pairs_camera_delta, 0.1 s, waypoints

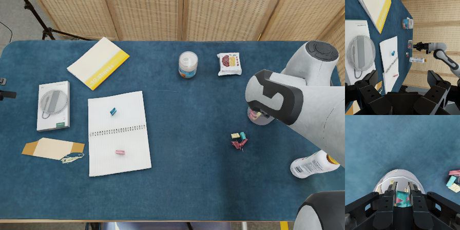R 336 -12 814, 3 39 92, -77 60 -23, 19. L -521 -83 754, 97 9 23, 25 -36 -90, 85. Camera 824, -1 -37 -93

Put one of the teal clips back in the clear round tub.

R: position x=-1 y=-5 z=+16 rotation rx=+1.5 ry=-1.6 rz=+0.0 grip=-18 | L: position x=+0 y=+0 z=-1 rotation rx=+0.0 ry=-0.3 rz=-0.2 grip=-1
